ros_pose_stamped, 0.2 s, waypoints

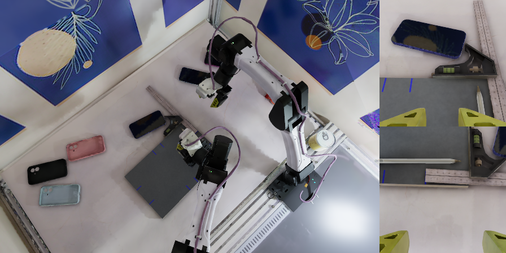R 424 -232 151, -5 63 -78, 100 9 1, 48. L 366 -62 127, 84 6 -53, 8 -100 1, 21. Camera 195 58 999, 22 -20 -96, -66 -75 0
right_pose: {position: {x: 0.4240, y: -0.2316, z: 0.1511}, orientation: {x: -0.636, y: -0.695, z: -0.229, w: 0.245}}
right_gripper: {position: 0.0477}
left_pose: {position: {x: 0.3660, y: -0.0622, z: 0.1274}, orientation: {x: -0.875, y: -0.036, z: -0.483, w: 0.013}}
left_gripper: {position: 0.0209}

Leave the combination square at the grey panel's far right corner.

finished: true
